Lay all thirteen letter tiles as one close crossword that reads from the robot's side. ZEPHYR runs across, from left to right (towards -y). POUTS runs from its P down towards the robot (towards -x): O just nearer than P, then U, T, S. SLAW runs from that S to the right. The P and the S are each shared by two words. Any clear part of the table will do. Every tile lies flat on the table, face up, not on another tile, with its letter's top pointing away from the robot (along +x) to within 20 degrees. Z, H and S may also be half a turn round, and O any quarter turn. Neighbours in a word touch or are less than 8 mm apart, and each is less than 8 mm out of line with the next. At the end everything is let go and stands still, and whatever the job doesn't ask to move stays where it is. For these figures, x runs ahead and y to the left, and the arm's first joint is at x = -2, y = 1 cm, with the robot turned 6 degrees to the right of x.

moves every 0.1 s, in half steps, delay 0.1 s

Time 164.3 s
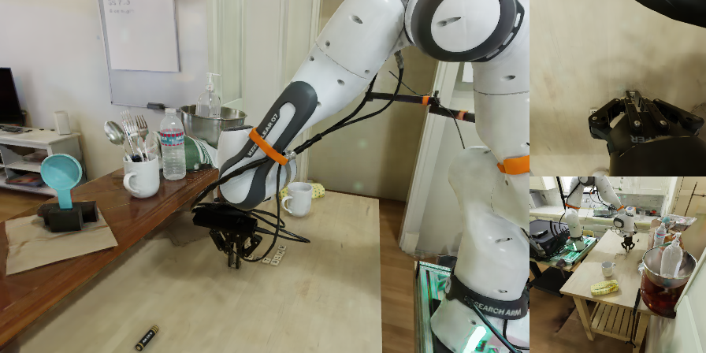C522 R484626414499600500405499530017e561482372

hold
hold
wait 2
R500498500500500500514
R500498500500498500514
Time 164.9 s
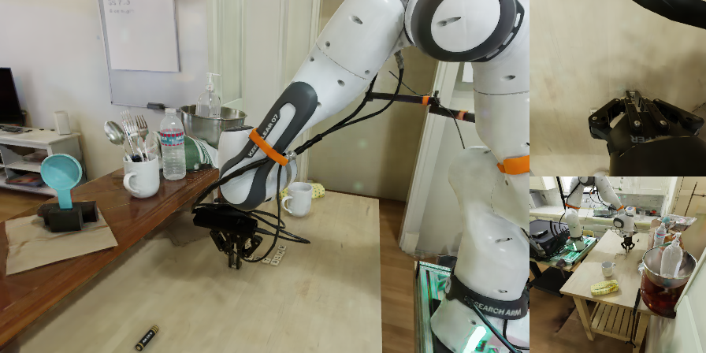C522 R484626414499600500405499531017e561482372

R500492500500498500514
R500488500
R504456506
R509424512
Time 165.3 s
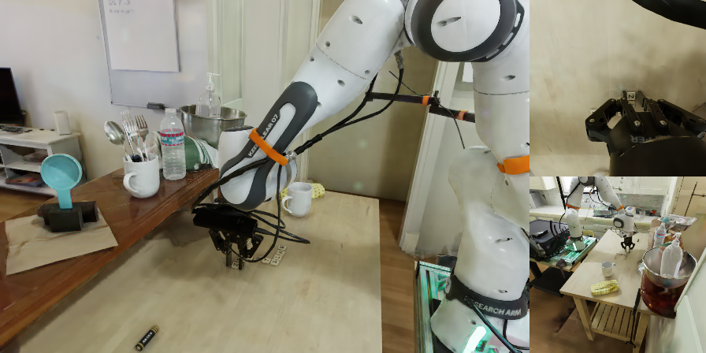C522 R484625414499600500405499531031e563481372

R528400535500494498500
R549388549498490496500
R565400557496490496500
R573416558496488496500
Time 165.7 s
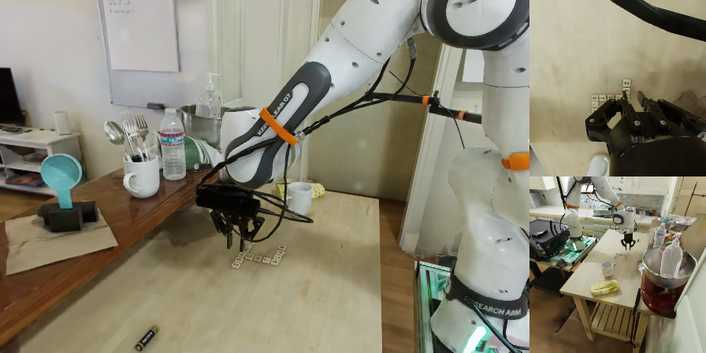C522 R486612422498600502404497529031e570477375

R573434554496486496500
R558456535496486496500
R552466533498486496500
R548472531498486494500
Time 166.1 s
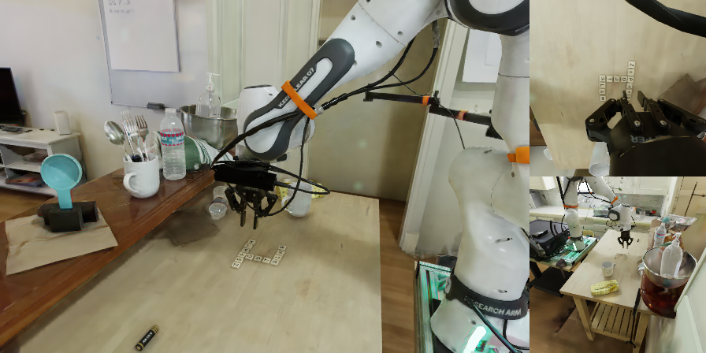C522 R493604430497600501404497526031e579473379

R546476534498486494500
R544478532498486494500
R540480528498488494500
R535482522498488494500
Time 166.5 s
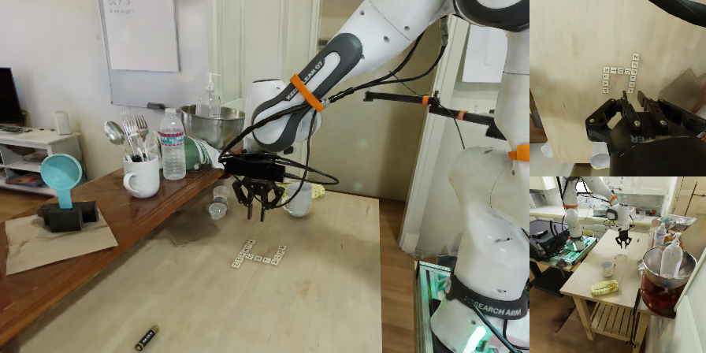C522 R497602435497600501403497523031e583471381

R531482516498490496500
R529484514498490496500
R531486514498490494500
R531486514498490494500
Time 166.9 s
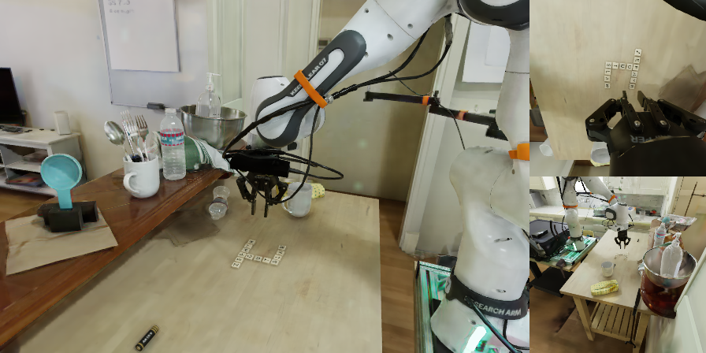C522 R499600437497600501402497522031e584471382

R529486514500490494500
R525488511500490494500
R522490507498492496500
R520492503498492496500
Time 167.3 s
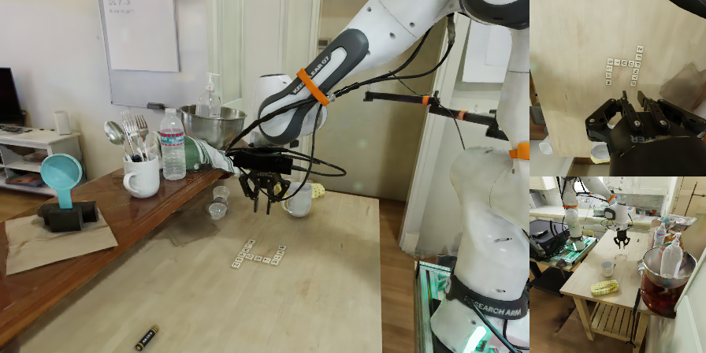C522 R500600439497600501402497521031e585471382

R520492501498492494500
R518492501498492494500
R518494501498492494500
R514492501498494496500
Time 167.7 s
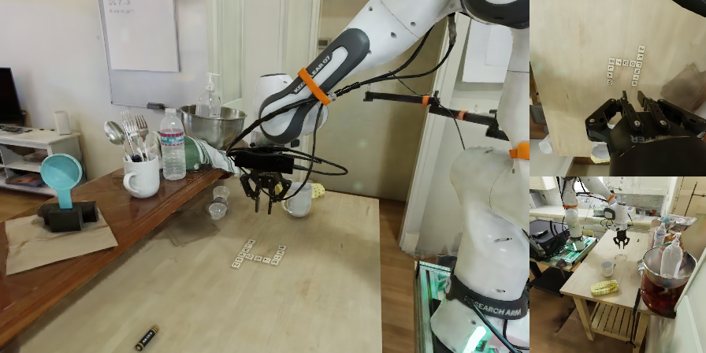C522 R502600439498600500402498519031e586471382

R508494502
R502496500
hold
hold
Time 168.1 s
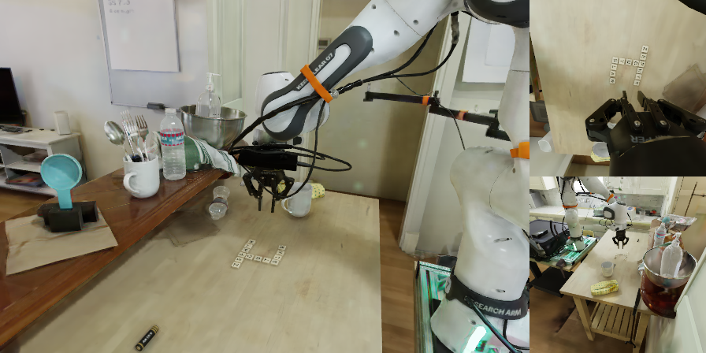C522 R503599439499600499402499518031e587470383

hold
hold
hold
hold
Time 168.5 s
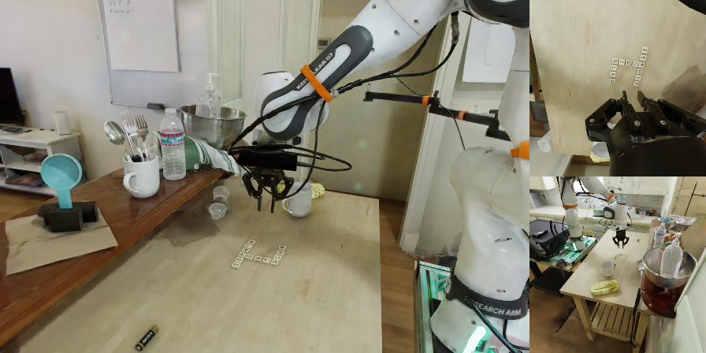C522 R503599439499600500401499517031e587470383

hold
hold
hold
hold
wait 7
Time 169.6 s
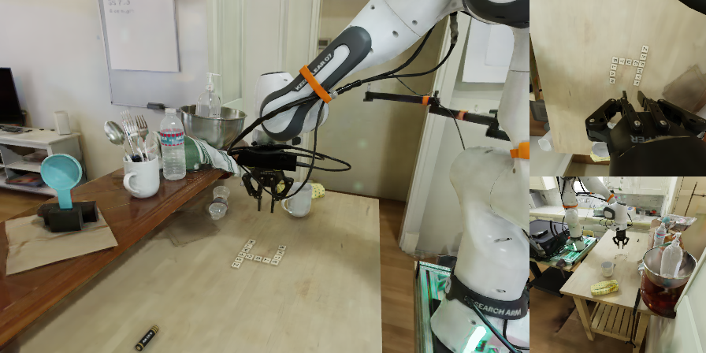C522 R503599439500600500401500517031e587470383

hold
hold
hold
hold
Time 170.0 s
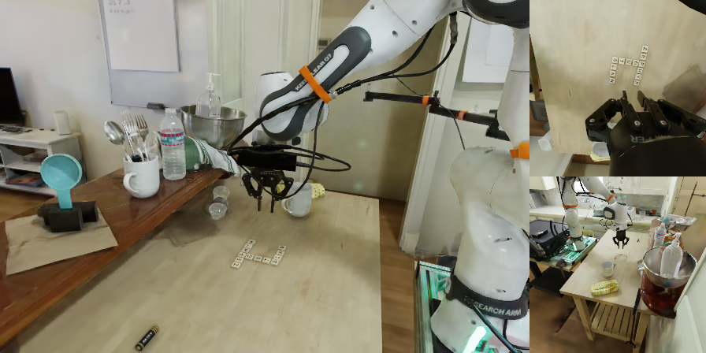C522 R503599439500600500401500517031e587470383

hold
hold
hold
hold
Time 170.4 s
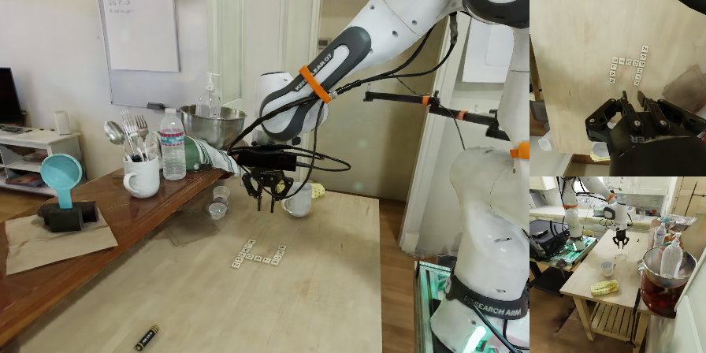C522 R503599439500600500401500517031e587470383

done
